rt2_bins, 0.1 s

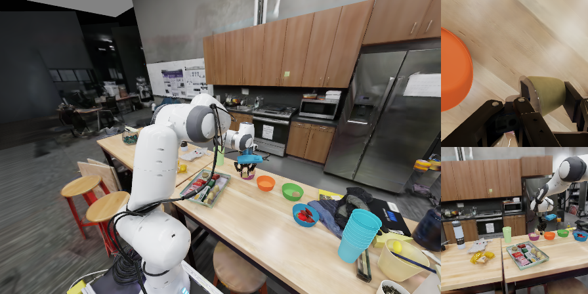R 612 -27 106, -2 1 -100, -53 85 2, 38. Camera -127 -335 701, 75 49 -44, 52 -85 -5

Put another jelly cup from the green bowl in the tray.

0 125 139 128 129 127 121 255
